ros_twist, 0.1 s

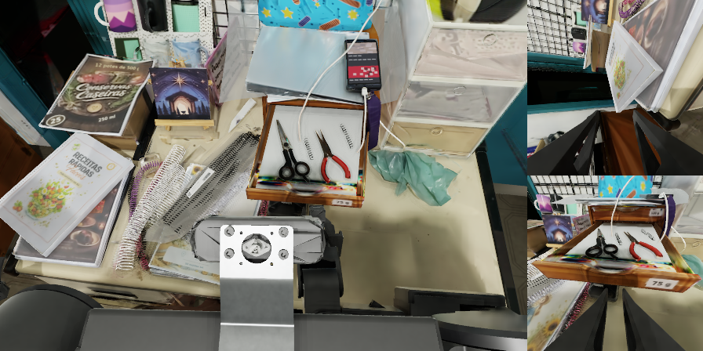R 324 -75 158, 95 4 -30, 4 -100 0, 21. L 242 599 119, 94 -9 -32, -33 -11 -94, 49. Camera -4 -17 841, 52 5 -85, 3 -100 -4

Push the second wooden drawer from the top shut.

right_twist: {linear: {x: -0.006, y: -0.039, z: -0.010}, angular: {x: 0.04, y: 0.03, z: -0.17}}
right_gripper: {position: 0.022}
left_twist: {linear: {x: -0.053, y: 0.129, z: -0.041}, angular: {x: 0.31, y: 0.01, z: -0.06}}
left_gripper: {position: 0.050}
